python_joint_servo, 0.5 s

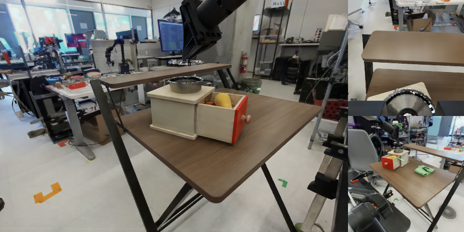R joints 23 134 121 -19 20 13, 602 205 202, 86 -1 -51, -1 -100 -1, 15. Camera 282 557 234, 68 -62 -39, -69 -72 -3
arm.servo_j([0.405, 2.346, 2.108, -0.334, 0.353, 0.234])
arm.gripper.move(0.015)

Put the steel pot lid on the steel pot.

arm.servo_j([0.409, 2.418, 2.136, -0.333, 0.360, 0.242])
arm.gripper.move(0.000)
